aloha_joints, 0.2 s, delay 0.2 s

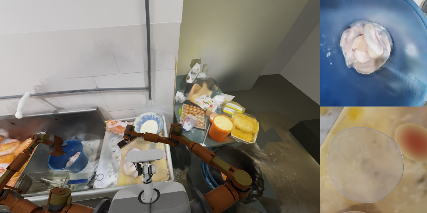R joints 31 107 20 -41 45 79 41, 488 209 89, 33 18 -93, 53 -85 3, 83. L joints 8 9 -53 -76 -90 81 58, 484 747 91, 8 -14 -99, -92 -40 -2, 84. Camera -60 -57 1151, 66 -4 -75, -10 -99 -3
[0.137, 0.154, -0.924, -1.332, -1.572, 1.406, 1.010, 1.00, 0.537, 1.875, 0.352, -0.718, 0.788, 1.370, 0.718, 0.99]

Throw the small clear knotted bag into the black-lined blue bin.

[0.137, 0.154, -0.924, -1.332, -1.572, 1.406, 1.010, 1.00, 0.495, 1.901, 0.384, -0.665, 0.722, 1.346, 0.708, 1.00]
